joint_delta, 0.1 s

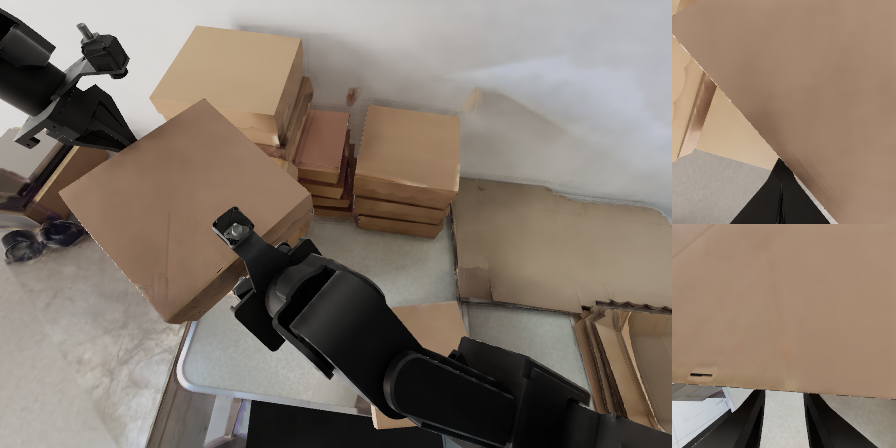R joints -12 3 67 -124 -1 -20 78, 351 124 340, 48 60 -64, 78 -63 -2, 29. L joints 84 -67 -91 94 79 -57 -53, 494 285 409, 3 -43 -90, -100 -9 1, 0. Torso joints 20. Base. Camera 218 25 692, 50 0 -86, 0 -100 0

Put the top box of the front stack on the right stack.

R493557480462459510488501 L500512497541508554494500
